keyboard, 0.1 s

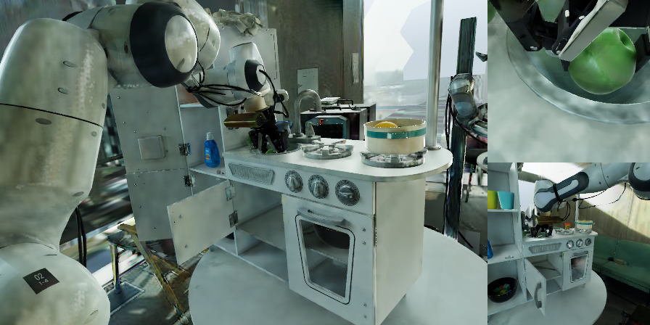R 72 235 933, 20 97 15, 67 -2 -74, 63. Camera 204, -3 24 97, 99 10 0

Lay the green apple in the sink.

> x40
